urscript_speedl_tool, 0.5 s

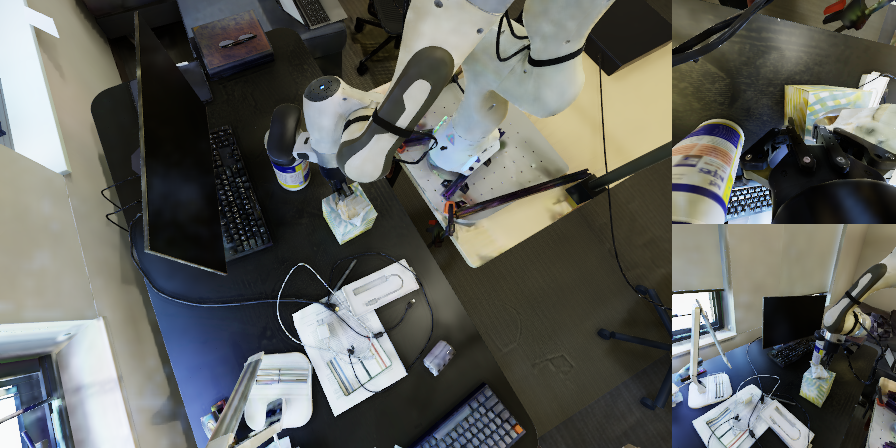R 24 766 316, 12 97 -20, 49 -23 -84, 30. Camera 873, 2 96 29, 100 -2 0

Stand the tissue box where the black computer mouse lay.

speedl(in_tool([0.000, 0.002, 0.000, 0.00, 0.00, 0.01]), a=5)
rq_move(204)
